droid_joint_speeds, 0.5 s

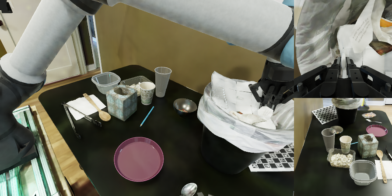R joints -222 -45 60 -114 -94 105, 682 -462 247, 7 -16 -98, -53 83 -17, 10. Camera 133 -492 528, 55 61 -57, 76 -64 5

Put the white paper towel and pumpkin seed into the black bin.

[0.00, -0.01, 0.00, 0.01, 0.00, 0.00, 1.00]
